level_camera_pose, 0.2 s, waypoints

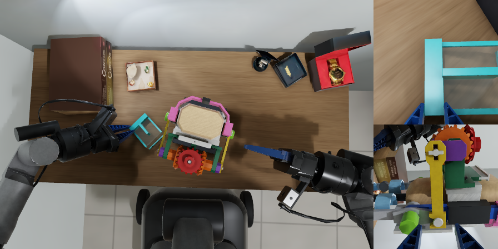R 132 623 -15, -96 0 29, 0 -100 0, 31. L -217 829 35, 65 72 26, 65 -34 -67, 17. Camera 858, -4 100 6, 100 4 0
R533656246404500529500400500031 L446707259565572526565466433017

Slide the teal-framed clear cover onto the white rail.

R533656246404500529500400500032 L445702259564572526565466432003
